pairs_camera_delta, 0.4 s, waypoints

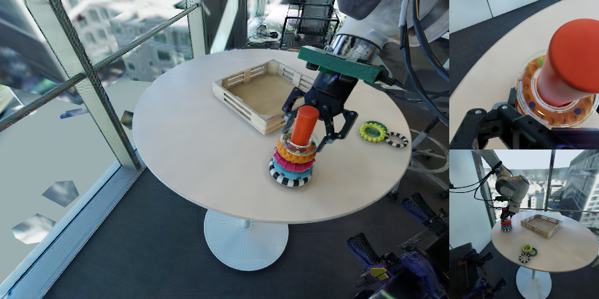R 173 -18 494, -39 86 33, -70 -51 50, 83. Camera 453, -2 -68 -73

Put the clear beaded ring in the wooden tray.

position x=+4 y=-87 z=-94 rotation rx=+0.1 ry=+0.3 rz=+0.4 grip=-17
